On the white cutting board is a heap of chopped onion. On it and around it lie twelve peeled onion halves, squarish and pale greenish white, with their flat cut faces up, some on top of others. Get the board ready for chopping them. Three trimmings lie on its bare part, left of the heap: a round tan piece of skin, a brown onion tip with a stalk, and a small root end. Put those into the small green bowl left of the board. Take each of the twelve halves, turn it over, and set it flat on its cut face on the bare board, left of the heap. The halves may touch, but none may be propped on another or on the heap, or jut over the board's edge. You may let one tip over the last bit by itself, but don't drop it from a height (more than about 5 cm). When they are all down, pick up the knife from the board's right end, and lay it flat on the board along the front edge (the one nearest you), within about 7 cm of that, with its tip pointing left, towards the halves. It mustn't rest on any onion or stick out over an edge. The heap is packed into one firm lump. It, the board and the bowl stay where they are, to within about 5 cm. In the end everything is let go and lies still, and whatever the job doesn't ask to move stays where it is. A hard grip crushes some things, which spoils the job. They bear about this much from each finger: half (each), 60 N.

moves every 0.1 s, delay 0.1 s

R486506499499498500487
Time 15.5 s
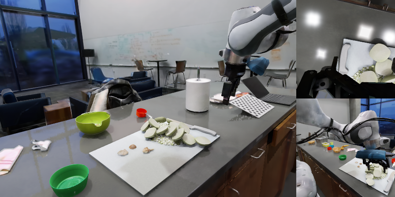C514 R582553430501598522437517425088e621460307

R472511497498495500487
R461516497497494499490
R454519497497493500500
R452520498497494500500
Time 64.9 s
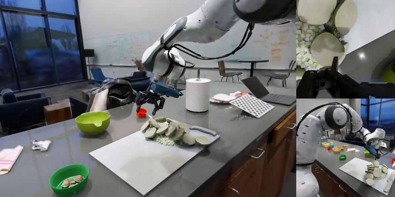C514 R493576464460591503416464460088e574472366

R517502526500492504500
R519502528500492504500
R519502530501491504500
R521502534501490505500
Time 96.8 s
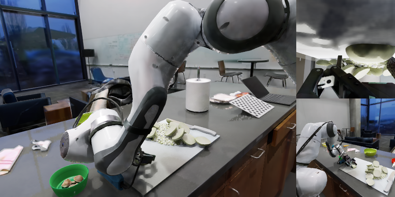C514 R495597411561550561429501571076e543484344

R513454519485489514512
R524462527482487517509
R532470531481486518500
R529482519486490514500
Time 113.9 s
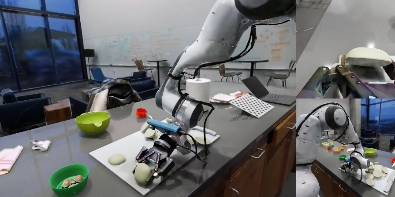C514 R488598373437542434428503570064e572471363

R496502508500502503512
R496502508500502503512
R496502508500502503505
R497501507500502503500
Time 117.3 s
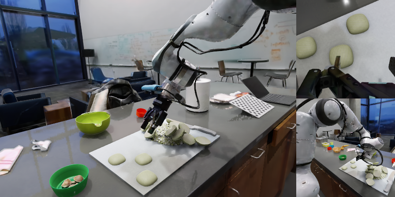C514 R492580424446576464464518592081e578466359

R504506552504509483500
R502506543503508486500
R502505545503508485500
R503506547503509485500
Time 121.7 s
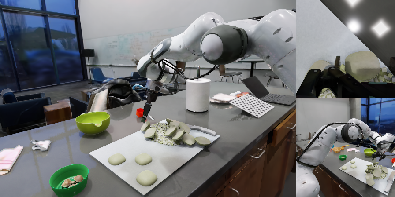C514 R488592473465592482502520598081e561493382

R499523494501499505500
R499518496502499505500
R499512498502500505500
R500509498502500505500
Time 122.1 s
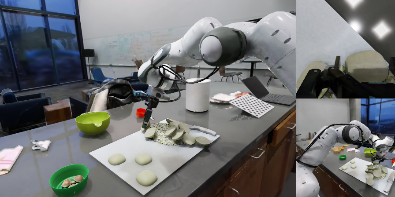C514 R489598471465592482502520598081e561494382

R499505499502500504500
R499503499501500504500
R498502499501500504500
R498502499501500504500
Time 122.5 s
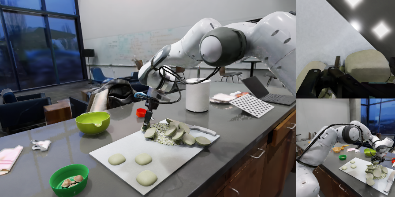C514 R489599471465592482502520598081e561494382

R498502499501500504500
R498502499501500504500
R499502499501500504466
R500501499501500503466
R501499499501500501470
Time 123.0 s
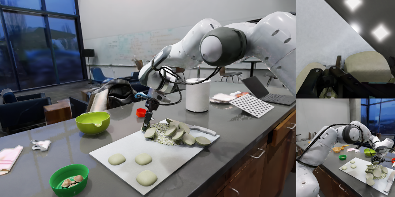C514 R488600471462591482501520598069e561494383

R501497499501500500479
R501496499501500500486
R501496498500499500486
R501497498500499500486
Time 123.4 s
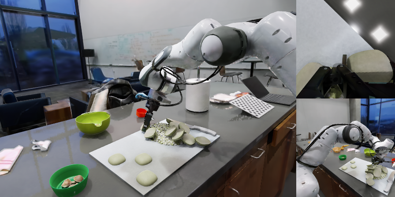C514 R488600471461591483501519598062e562494383

R500498498
hold
hold
hold
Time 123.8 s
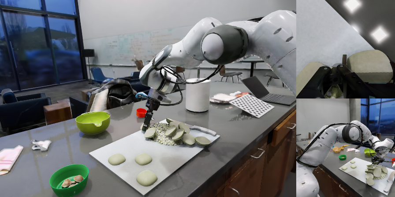C514 R488599471461590483501519598062e562493382

R498488502500500498490
R496475504501499498490
R493461503503496493490
R491451501504494488490
R489446498506493483490
R486445495508493481490
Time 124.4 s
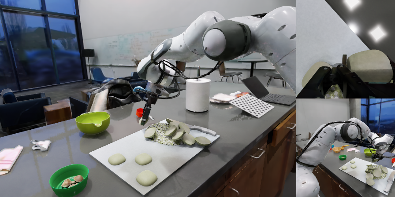C514 R486587470467593484495515599062e562490379

R490463497506496485490
R495481500504499489490
R502497504501501493490
R507505507500502494490
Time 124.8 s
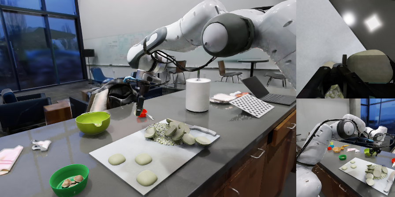C514 R482576468476596488490510599062e559488375

R507505508500503495490
R505505508500503495490
R501504506500502496490
R498503505
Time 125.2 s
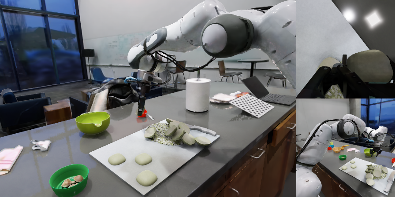C514 R484577469480597488492510599062e559488376

R497502504
R497500502
hold
hold
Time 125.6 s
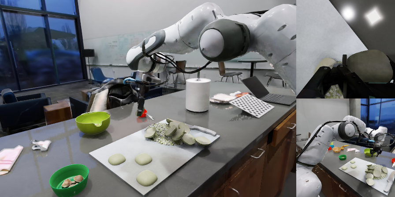C514 R483578470481597489493510599062e558490376

hold
hold
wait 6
R501503489504496494490
R500506480507492487490
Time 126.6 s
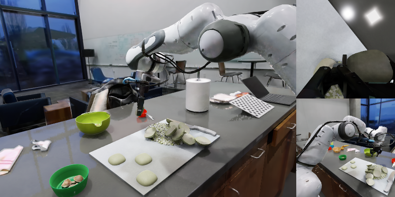C514 R484578470482598489492509599062e557490375

R499507471510489482490
R496506466511488480490
R497504465512487480490
R500503466512487480490
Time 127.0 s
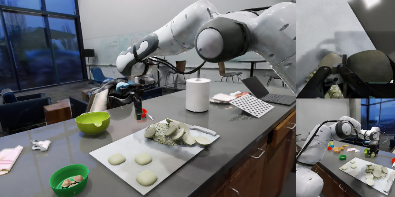C514 R482581461504600499481502598062e552489369

R502503468512487480490
R503504469511487480490
R503504469511487480490
R504504468511487480490
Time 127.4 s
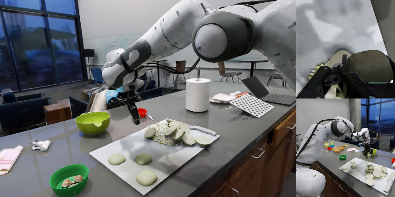C514 R482582452525596514467495594062e547488360

R503504467510487479490
R503505467510487479490
R502506468510486479490
R501508470511486479490
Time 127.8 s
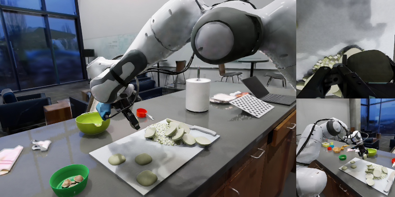C514 R482583442543586529453493588062e542488351

R501511472511486478490
R500513473511486478490
R499516476511486478490
R499519478511486478490
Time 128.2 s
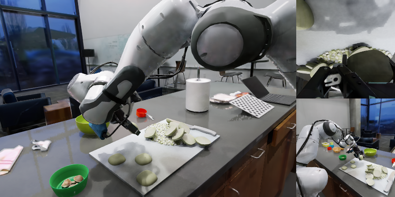C514 R482585433555570546440495580062e537491342

R499523485509488481490
R500525491507491484490
R500522497505493489490
R500519502502496493490
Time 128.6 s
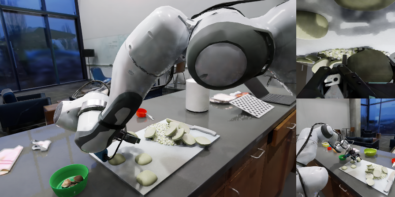C514 R482592428561555557432499573062e533496336

R499515504501497497490
R498512504
R496510504
R494512503
